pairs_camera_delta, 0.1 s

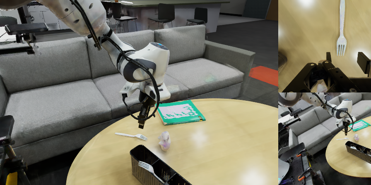R 16 131 802, -16 85 51, 26 -46 85, 52. Camera 601, 0 -88 -48

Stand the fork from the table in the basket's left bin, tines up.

position x=-1 y=+4 z=+15 rotation rx=+0.0 ry=+0.8 rz=+1.5 grip=-1
